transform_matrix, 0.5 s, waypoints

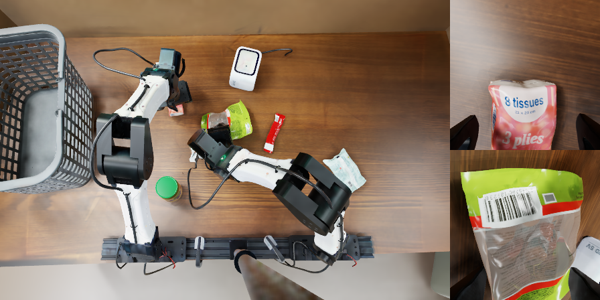R 349 39 38, 70 -3 -71, 70 22 68, 65. L 478 203 34, 29 6 -96, 24 -97 1, 72. Camera 26 33 893, 30 0 -95, -1 -100 0
right matrix: -0.139 0.699 0.701 0.349 0.974 0.225 -0.030 0.039 -0.179 0.679 -0.712 0.038; gripper: 0.065
left matrix: 0.928 0.237 0.286 0.478 0.229 -0.971 0.060 0.203 0.293 0.010 -0.956 0.034; gripper: 0.072

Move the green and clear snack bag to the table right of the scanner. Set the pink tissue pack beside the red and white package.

right matrix: -0.133 0.716 0.686 0.356 0.976 0.215 -0.035 0.035 -0.172 0.664 -0.727 0.031; gripper: 0.064
left matrix: 0.933 0.251 0.258 0.473 0.242 -0.968 0.070 0.205 0.267 -0.003 -0.964 0.012
